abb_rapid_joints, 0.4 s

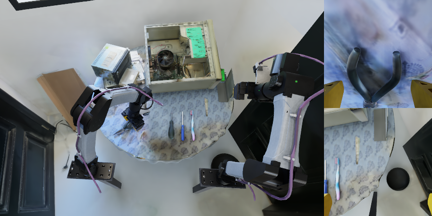R joints -13 76 97 -82 -5 -10, 275 -355 321, 49 -2 -87, -2 -100 1, 93. L joints -34 116 74 -63 -3 9, 251 151 19, -18 18 -97, -68 -73 -1, 67. Camera -136 -10 886, 50 0 -87, 5 -100 3
T_ROB_R: MoveAbsJ [-12.8,76.0,97.2,-82.2,-5.4,-10.4], vmax, fine, tool0;
T_ROB_R: g_MoveTo 93.0;
T_ROB_L: MoveAbsJ [-34.1,115.8,74.4,-63.2,-2.8,8.7], vmax, fine, tool0;
T_ROB_L: g_MoveTo 67.5;

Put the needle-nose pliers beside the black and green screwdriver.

T_ROB_L: MoveAbsJ [-33.9,115.9,73.4,-60.9,-3.4,9.2], vmax, fine, tool0;
T_ROB_L: g_MoveTo 68.5;
